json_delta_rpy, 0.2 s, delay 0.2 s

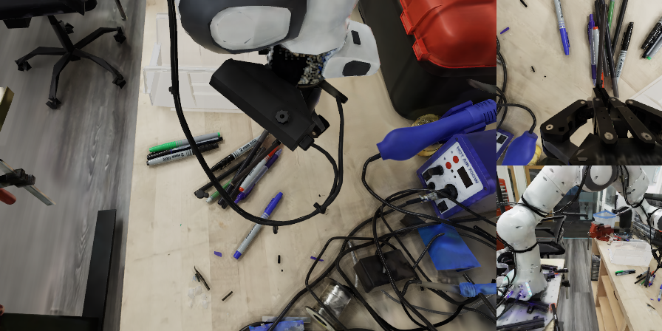R 715 89 81, -1 0 -100, -65 76 1, 7. Camera 623 -206 546, 5 46 -89, 100 -9 1

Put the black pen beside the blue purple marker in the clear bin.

{"arm": {"grip": 0.00}}
